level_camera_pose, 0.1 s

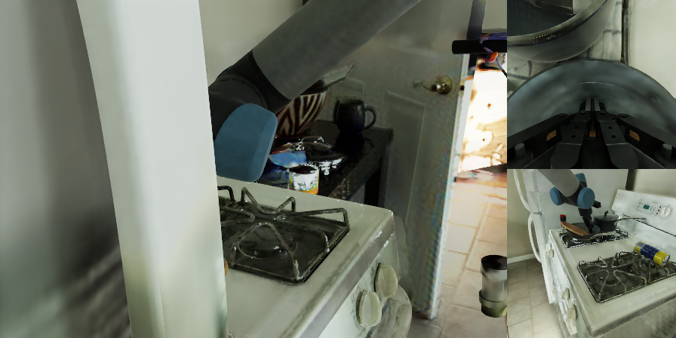R -193 400 644, -24 96 12, 46 0 89, 1. Camera 467, 0 35 94, 100 0 0
R452600411476596512546500589001

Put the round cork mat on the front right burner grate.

R452599411480597511546500589000
